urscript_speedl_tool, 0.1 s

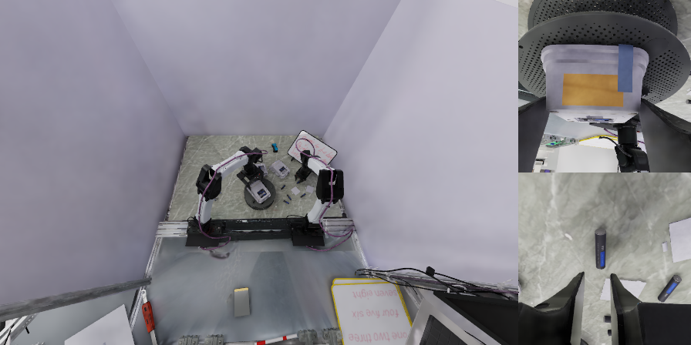R 307 933 479, 12 99 11, 73 -1 -69, 23. L 1 854 409, 11 98 -15, 77 1 63, 85. Camera 972, 3 87 50, 100 -3 0

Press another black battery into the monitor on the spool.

speedl(in_tool([0.001, 0.008, 0.024, 0.01, -0.01, 0.03]), a=5) # right
rq_move(191) # right
speedl(in_tool([0.000, 0.000, 0.000, 0.00, 0.00, 0.00]), a=5) # left
rq_move(139) # left
